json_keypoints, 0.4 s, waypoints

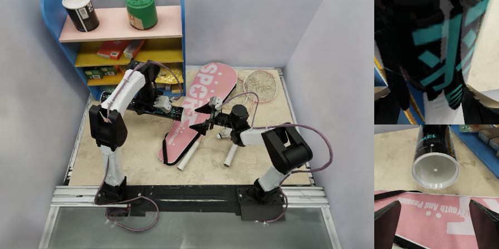R 308 -20 164, 26 96 -1, 96 -26 -1, 85. L 370 217 153, -2 1 -100, -97 26 2, 66. Camera -166 10 954, 49 0 -87, 1 -100 0
{"right": {"points": [276.4, -136.2, 164.6, 257.4, -6.6, 164.4, 358.5, -34.2, 163.0]}, "left": {"points": [372.6, 215.6, 273.4, 328.9, 227.8, 154.3, 412.0, 205.6, 152.5]}}

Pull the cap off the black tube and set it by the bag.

{"right": {"points": [289.7, -90.5, 171.2, 269.6, 39.0, 170.5, 371.8, 11.7, 168.6]}, "left": {"points": [371.2, 216.1, 274.6, 347.3, 223.0, 155.0, 391.1, 211.3, 154.2]}}
